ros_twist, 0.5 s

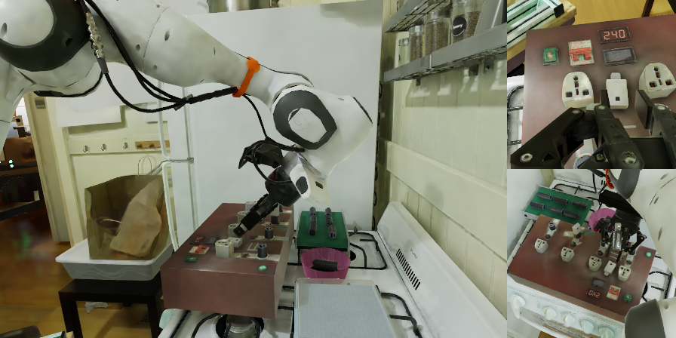R 495 61 161, -52 46 -72, 68 74 -2, 30. Camera 278 -530 420, 38 90 -20, 92 -39 -4

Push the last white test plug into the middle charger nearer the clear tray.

twist: {linear: {x: -0.002, y: 0.003, z: -0.032}, angular: {x: 0.00, y: 0.01, z: 0.02}}
gripper: {position: 0.030}
